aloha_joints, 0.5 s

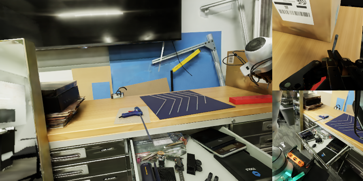R joints -47 29 1 -99 -89 155 -64, 527 -595 124, 18 -79 -58, -98 -14 -12, 3. Camera 73 357 298, 92 -31 -23, -33 -94 -7
[-0.825, 0.513, 0.021, -1.728, -1.551, 2.713, -1.115, 0.04]

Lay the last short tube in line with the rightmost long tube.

[-0.825, 0.402, 0.088, -1.881, -1.399, 2.716, -0.786, 0.00]
